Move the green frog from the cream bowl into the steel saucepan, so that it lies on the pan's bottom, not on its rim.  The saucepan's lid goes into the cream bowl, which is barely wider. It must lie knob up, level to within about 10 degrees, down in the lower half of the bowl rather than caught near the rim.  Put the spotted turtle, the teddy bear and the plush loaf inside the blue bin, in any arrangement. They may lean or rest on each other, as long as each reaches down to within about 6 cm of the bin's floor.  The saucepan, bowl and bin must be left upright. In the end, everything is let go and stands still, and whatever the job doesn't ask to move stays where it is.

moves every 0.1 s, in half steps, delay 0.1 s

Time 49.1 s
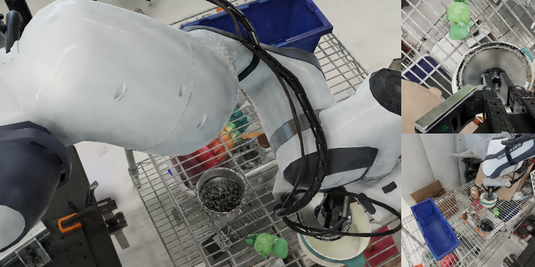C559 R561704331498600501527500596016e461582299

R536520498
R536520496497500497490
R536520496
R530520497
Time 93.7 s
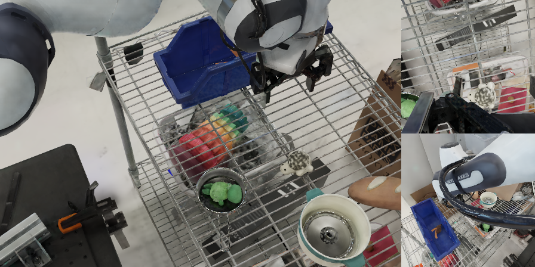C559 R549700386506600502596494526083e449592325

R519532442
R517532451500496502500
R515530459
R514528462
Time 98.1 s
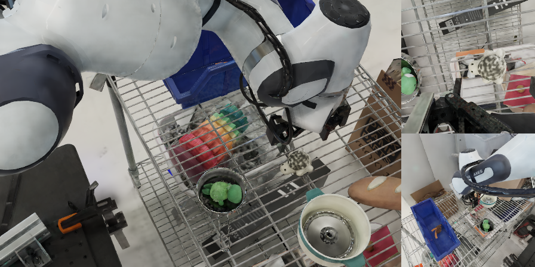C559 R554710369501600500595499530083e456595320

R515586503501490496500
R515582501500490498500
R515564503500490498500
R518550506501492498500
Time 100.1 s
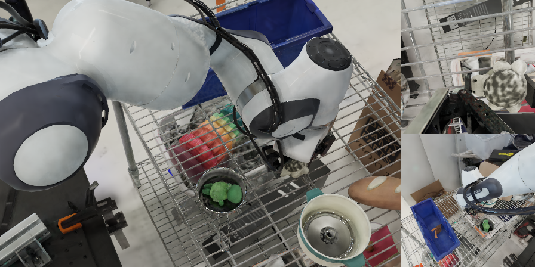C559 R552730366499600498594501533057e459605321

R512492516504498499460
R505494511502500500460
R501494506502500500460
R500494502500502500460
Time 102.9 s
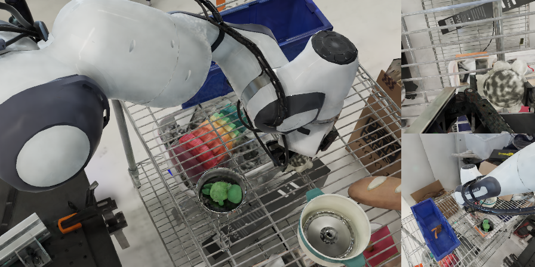C559 R554727368499600499594501534051e459605322

R451394534497496505490
R433388557497494503490
R422390570496492501490
R416396578496490499490
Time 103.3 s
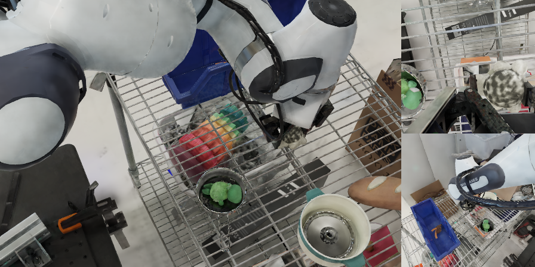C559 R548713376497600500594503535050e454596323

R415400576494490499490
R419404573494490499490
R424404571493490497490
R435424565493492497490
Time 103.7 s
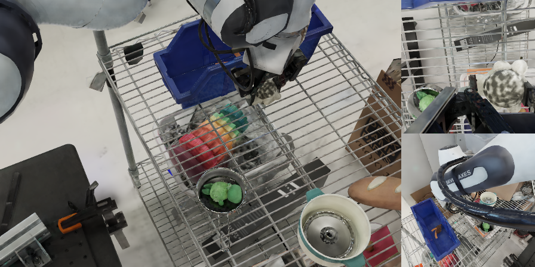C559 R534697391496600500592503539050e445587326

R442444561495492495490
R452462557495492495490
R458482557497492495490
R459496563497492495490
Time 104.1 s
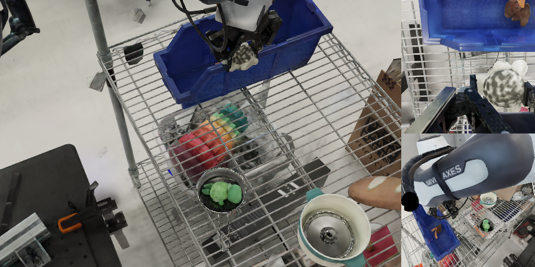C559 R524688402497600500591503542050e439583328

R462502566497492495490
R476504555499494494490
R484506553499494494490
R493508549499496494490
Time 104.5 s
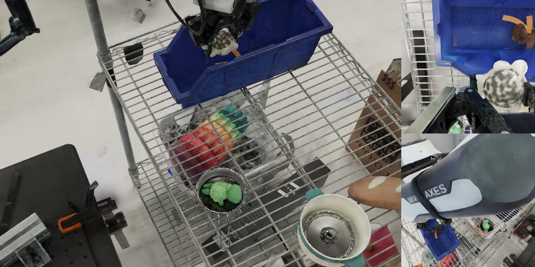C559 R515688410497600500589503545050e436583330

R499510548498496492490
R503514547498496492490
R506516544498496492490
R509516539499496494490
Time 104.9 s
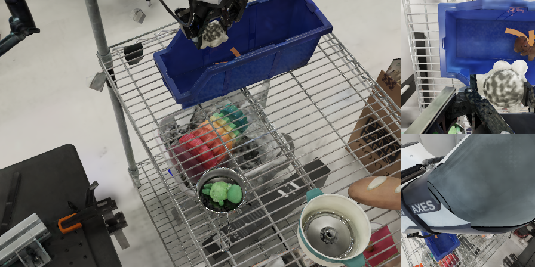C559 R510688415497600500589503546050e434583331

R516514531499496494490
R517512529499496494490
R517512529499496494490
R513512530499496494490
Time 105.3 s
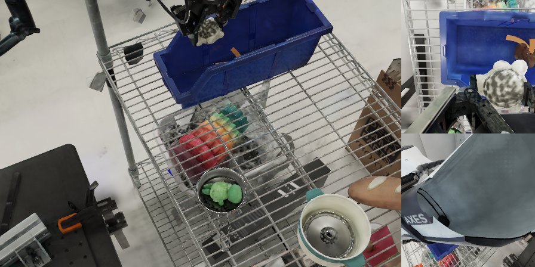C559 R509689418497600500588502547050e434584333

R511512530499496494490
R513512528499496494490
R516510523499498494490
R519510520499498494490
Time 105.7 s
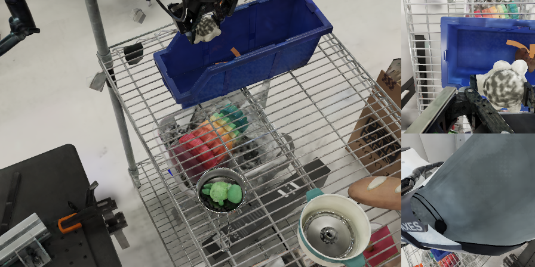C559 R508689419497600501588502547050e433585333

R523508517499498494490
R523508517499498494490
R523508517499498494490
R521508518
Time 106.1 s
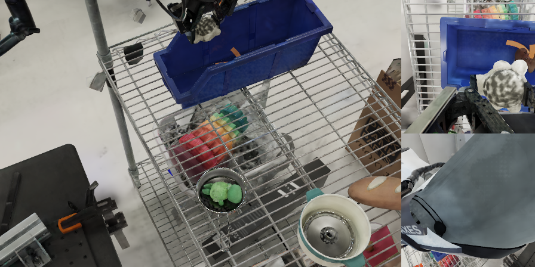C559 R508690420498600500588502547050e434586334

R518502516
R515496513
R510490508
R503488503
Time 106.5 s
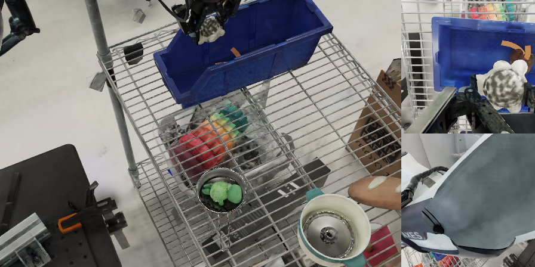C559 R510691421500600500588500548050e435589335

R496490501
R493496497
R493500497
R495500495
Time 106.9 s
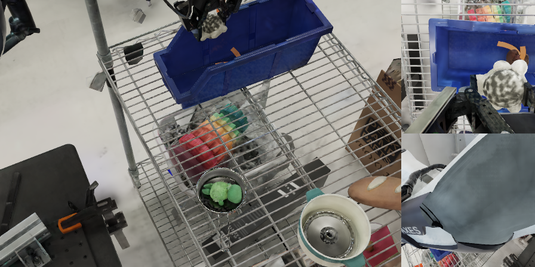C559 R511690422500600500588500548050e435589334

R495500495
R497500495
R497500495
R497500495
R497500495
R497500497
R497500497
R497498497
R498498499
R498496499
R498496499
R498496499
R498496500
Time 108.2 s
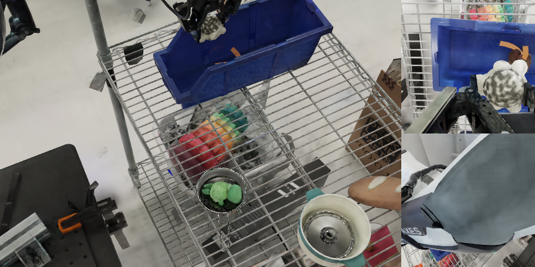C559 R510691422499600500588501548050e435589334

hold
hold
hold
R505510503500502498490
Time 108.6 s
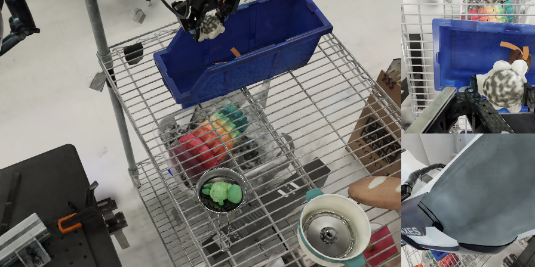C559 R510690422499600500588501548049e435588334

R507516504501506498490
R511538512503514495490
R514560517507522494490
R512586518505524495490
R508604517503524497490
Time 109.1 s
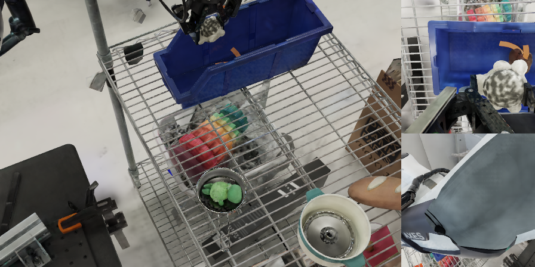C559 R510693422501600501590499543049e435589335

R508592515504520499490
R508594517504514499490
R508596519504512501490
R509578520504508501490
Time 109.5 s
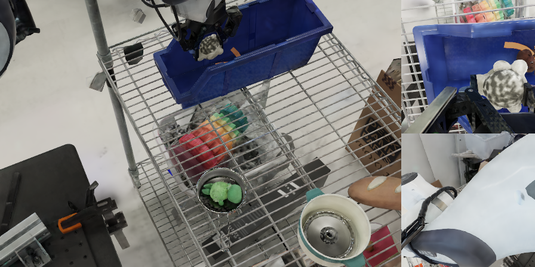C559 R510706421502600500593498536049e436594337

R509578522506506501490
R510574526506504501490
R509570529506504501490
R509556531507504503490
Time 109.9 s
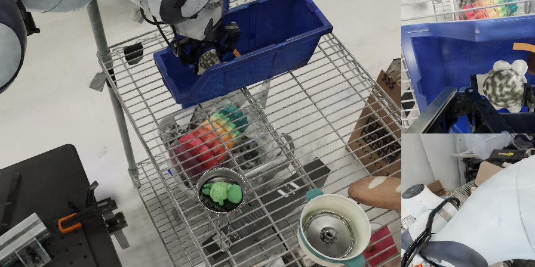C559 R510716420503600499594498534049e436599339

R509552531507504503490
R510546533509504502490
R509542531509504502490
R509540531507504503490
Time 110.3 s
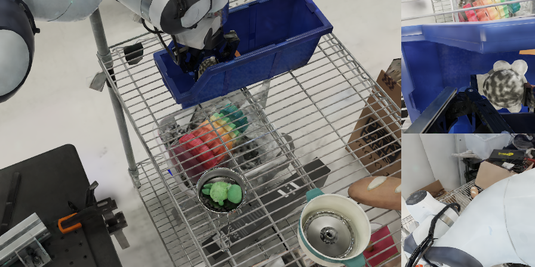C559 R510722420503600499594498534049e437602340

R506536525505504503490
R505532521503504505490
R502530516503504505490
R499528515501504506490
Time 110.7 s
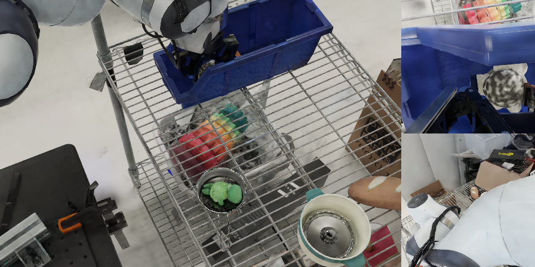C559 R510724420503600499594498534049e437604340

R499524515501504506490
R502520516503504505490
R502518518503504505524
R502516518503504505524
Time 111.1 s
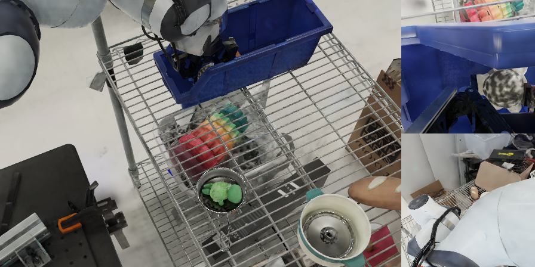C559 R509726419502600498594498534049e437605340

R502516518503504505524
R502516518503504505519
R505512519503502505510
R509504522
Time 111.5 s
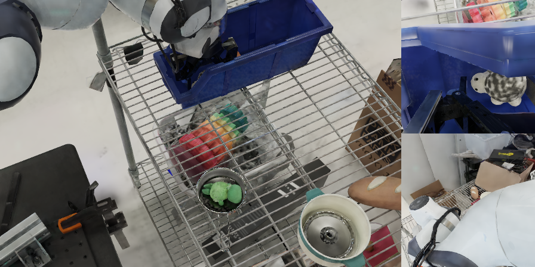C559 R508729419500600497595501532074e438607341

R511494522
R511486520
R506486515
R500490508
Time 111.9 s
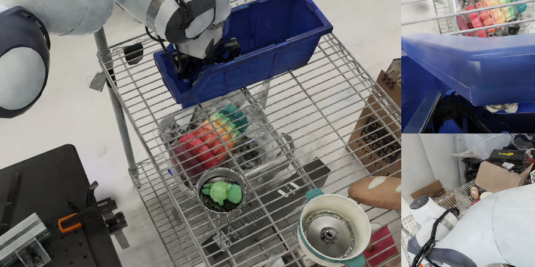C559 R510729421499600499595501532074e439610341

R498496500
R497500497
R497502495
R497502495
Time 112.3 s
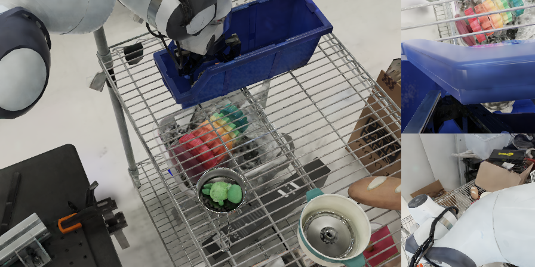C559 R510728422499600499595501532074e439610341

R497502495
R497500495
R499500494
R499500496
R499498496
R499498496
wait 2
R500496498
R500496500
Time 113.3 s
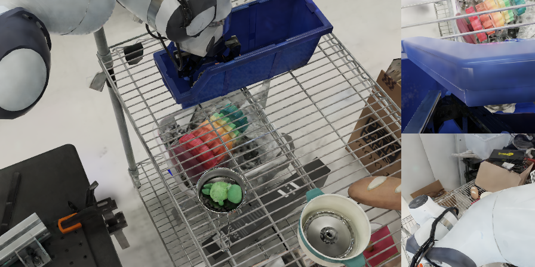C559 R510728422499600499595501533074e439610341

R500496500
R500496500
R497486497
R494478493
R491452490496500501500
R489430486495500503500
R489402488495500503500
R490380486494500501500
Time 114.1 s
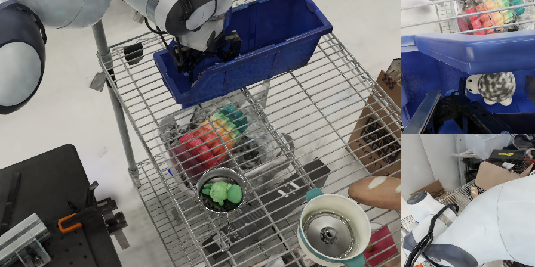C559 R509722422498600500595502532074e438606340

R492370483494500499500
R495366481494498499500
R508380465491492496500
R523396451490486494500
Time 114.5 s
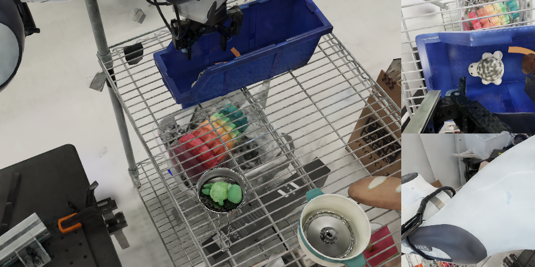C559 R509704422497600501594503533074e437595337

R546428436489480488500
R561452426489474486500
R565472425489474486500
R570482424489472486505
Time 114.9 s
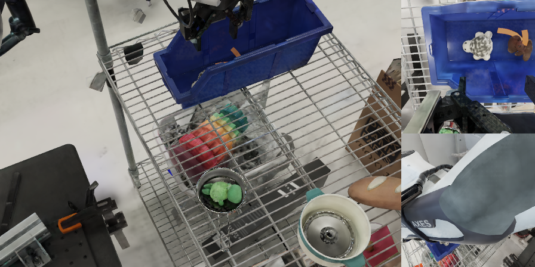C559 R515692416501600498591500542074e436587333

R575484427490470484505
R580484428490468484500
R561486446492476485500
R561490446490476486500
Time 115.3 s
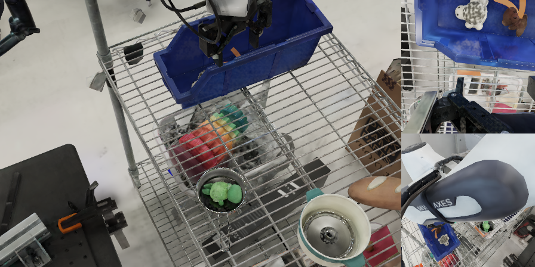C559 R525690405507600495584497555079e437585330

R565492446490472486500
R576496439488468484500
R562496450490476486500
R566502447490476486500
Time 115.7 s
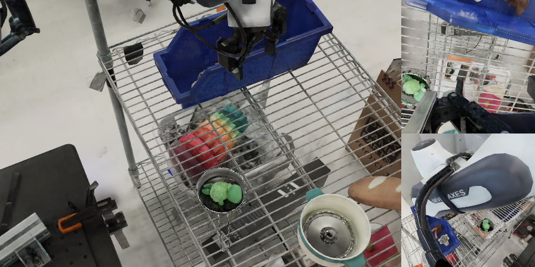C559 R533689398512599493576495565079e439584328

R567506445490474486500
R576510439488470484500
R564508448489476486500
R566512447489476486500
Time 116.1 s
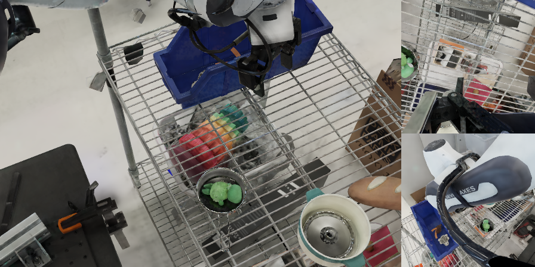C559 R542691390518598492567494574079e441583327

R570514447486474485500
R579518442486472485500
R569518453487476487500
R572522450487476487500
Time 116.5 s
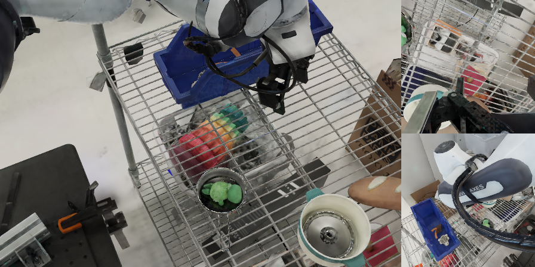C559 R550693382524597490557495582079e444584325

R578524449484474485500
R585528443482470484500
R573524454485476487500
R575526453485476487500
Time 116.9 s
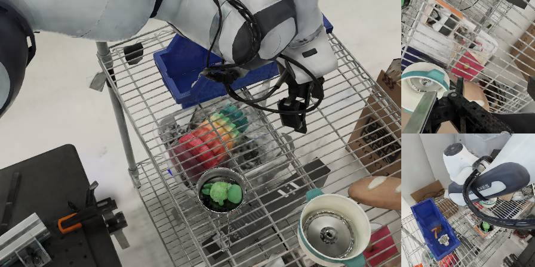C559 R558695373529595488546497589079e447585323

R579526451482474486500
R584526447480472486500
R576522457483476488500
R573522462485478487500
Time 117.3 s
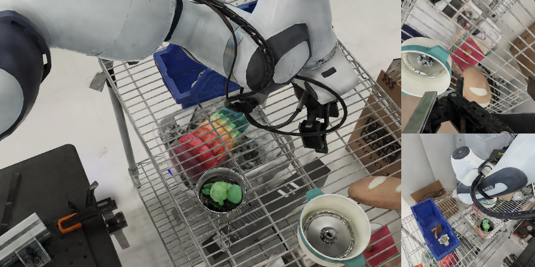C559 R566698365533593485536502593079e450587322

R569518471485480487500
R567514478487482489500
R562512483487484489500
R559510488489486490500
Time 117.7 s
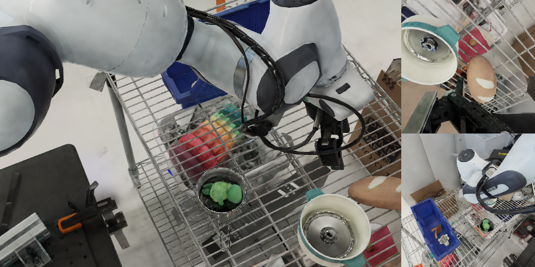C559 R572701358537591484528506596079e453590320

R555510491489486490500
R549508497491490490500
R545508498492490492500
R542508496490492492500
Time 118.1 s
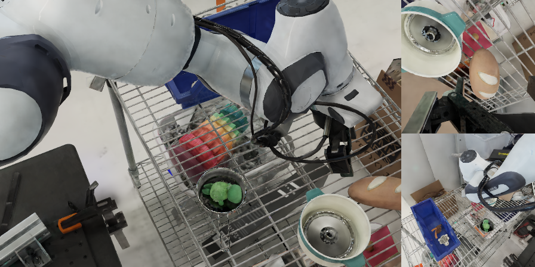C559 R574702356538591483524508597079e454591320

R542510494490490492500
R543510492490490492500
R540508495492492494500
R537506500492494494500
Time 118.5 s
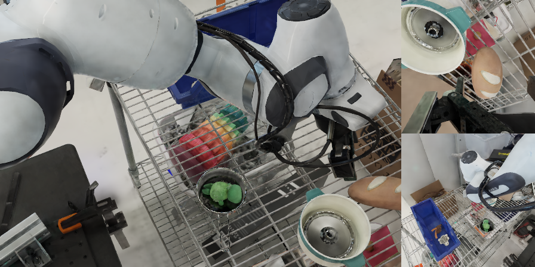C559 R575703355539590482521510597079e454592320

R536504504494496493500
R532504507494496493500
R532504507494496493500
R532504507494496493500
